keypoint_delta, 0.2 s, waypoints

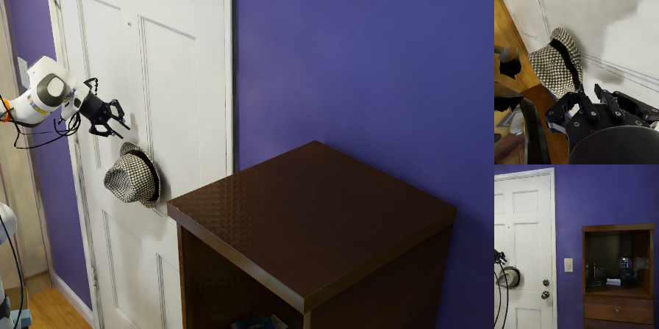R -401 929 1923, 69 72 12, 59 -65 49, 32. Camera 660, 0 48 88, 100 0 0

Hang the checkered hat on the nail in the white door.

R459457469473527480520480520
